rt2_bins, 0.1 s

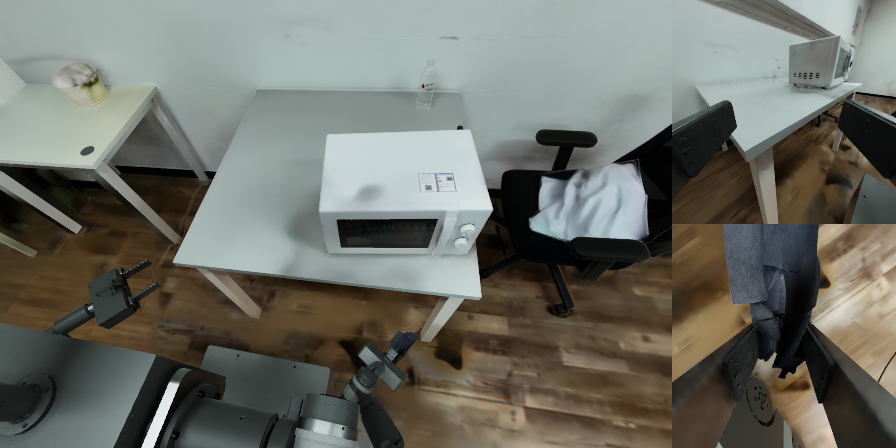R 333 -492 439, 33 -23 -92, -56 -83 0, 34. L 387 268 830, 73 -69 0, -69 -73 0, 86. Base. Camera 130 -437 1642, 53 17 -83, 18 -98 -9

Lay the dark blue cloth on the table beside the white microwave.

0 129 132 131 129 128 127 172 128 128 128 128 128 128 0 128 128 128
